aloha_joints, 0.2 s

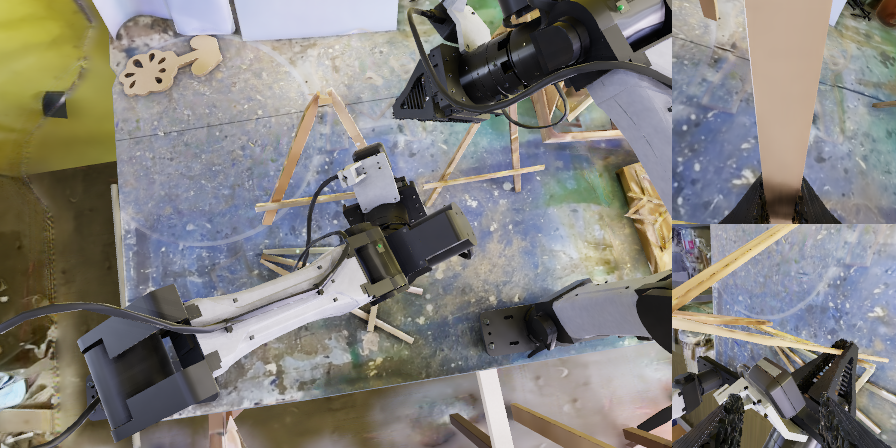R joints 19 91 98 -77 -33 22, 281 -111 280, 8 62 -78, 8 -79 -61, 38. L joints -73 112 78 -27 -48 -76, 254 -80 120, 80 -9 -59, 12 -94 31, 13. Camera 52 16 820, 20 -3 -98, -15 -99 0
[-1.270, 1.962, 1.363, -0.465, -0.841, -1.322, 0.14, 0.333, 1.587, 1.707, -1.350, -0.584, 0.387, 0.41]

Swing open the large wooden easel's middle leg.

[-1.268, 1.966, 1.367, -0.463, -0.835, -1.320, 0.00, 0.332, 1.587, 1.707, -1.350, -0.584, 0.386, 0.41]
